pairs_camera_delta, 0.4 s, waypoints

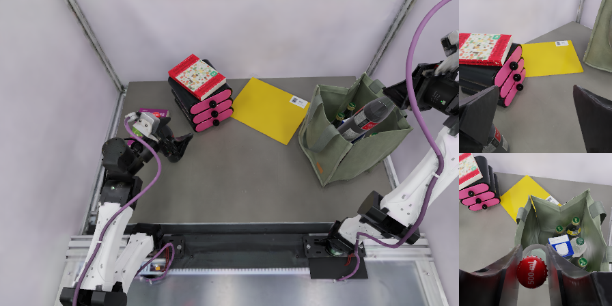R 390 -153 631, -32 -60 73, 95 -20 25, 28. L -150 -76 775, 62 -72 32, 79 54 -31, 85. Camera 959, -4 -49 -87

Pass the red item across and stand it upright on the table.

R: position x=-19 y=-49 z=-64 rotation rx=+14.0 ry=-0.9 rz=-1.1 grip=-28 | L: position x=+33 y=-5 z=-12 rotation rx=-3.1 ry=+3.3 rz=+6.7 grip=+1
